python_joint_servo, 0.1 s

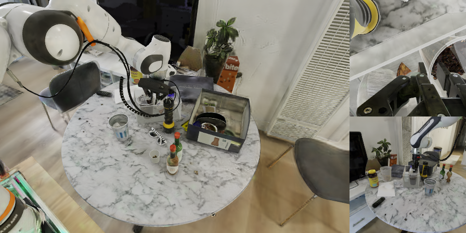R joints 5 45 -2 -86 13 130 -28, 692 67 122, -7 14 -99, -37 92 15, 22. Camera 128 -468 762, 59 41 -70, 59 -81 2
arm.servo_j([0.088, 0.794, -0.040, -1.500, 0.233, 2.266, -0.494])
arm.gripper.move(0.022)

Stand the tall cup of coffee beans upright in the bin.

arm.servo_j([0.096, 0.672, -0.049, -1.571, 0.226, 2.215, -0.483])
arm.gripper.move(0.029)
